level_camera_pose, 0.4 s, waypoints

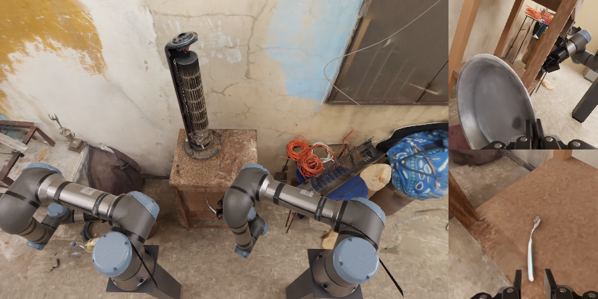R -68 1506 604, -50 78 38, 69 9 72, 26. L -620 1397 549, 95 24 19, 28 -44 -86, 7. Camera 1149, -2 83 56, 100 3 0
R483876401450578538569509572026 L345849387595524519528456414007

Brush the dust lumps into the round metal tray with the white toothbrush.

R483876401450578538568508572026 L358825389588545515519495402000
